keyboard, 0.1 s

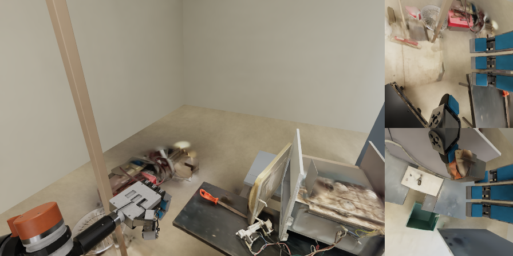R 739 339 466, -6 100 7, -69 1 -72, 35, tips -99 -62 138, -111 -129 142, -68 -118 127, -42 -134 123. L -124 562 418, -9 99 5, 4 -5 100, 41, tips -100 64 136, -102 120 137, -74 133 135, -44 142 127. Base. Camera 675, 0 43 90, 100 -1 0

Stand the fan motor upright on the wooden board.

R> f3 x3
